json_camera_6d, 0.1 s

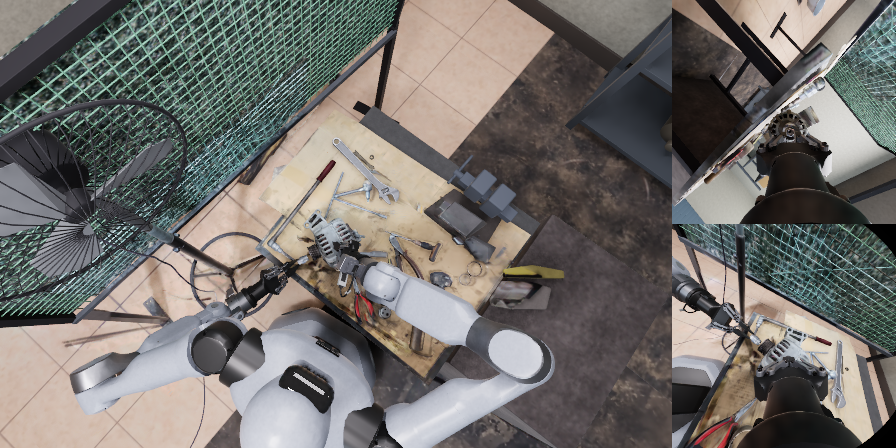R -5 56 1331, -41 -32 85, 39 -91 -15, 0. L -122 123 1394, 79 -57 23, -41 -77 -48, 17. Camera 1454, 0 -22 -98
{"right": {"position": [-0.005, 0.056, 1.331], "rotation": [-0.824, -0.272, -0.497, 0.391, -0.908, -0.151], "gripper": 0.000}, "left": {"position": [-0.122, 0.123, 1.394], "rotation": [-0.449, -0.291, 0.845, -0.414, -0.771, -0.485], "gripper": 0.017}}

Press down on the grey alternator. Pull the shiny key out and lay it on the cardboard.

{"right": {"position": [-0.004, 0.059, 1.333], "rotation": [-0.827, -0.276, -0.490, 0.389, -0.910, -0.144], "gripper": 0.000}, "left": {"position": [-0.118, 0.134, 1.398], "rotation": [-0.480, -0.236, 0.845, -0.425, -0.780, -0.459], "gripper": 0.000}}
